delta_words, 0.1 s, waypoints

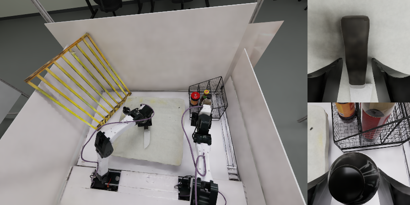R 183 870 384, 17 52 84, 98 0 -20, 65. L -203 975 411, -2 93 37, 100 1 3, 50. Camera 1064, -12 84 52, 99 14 0

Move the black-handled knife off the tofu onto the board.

R up 1 ccw 1 close 41 L up 1 near 1 ccw 1 close 50
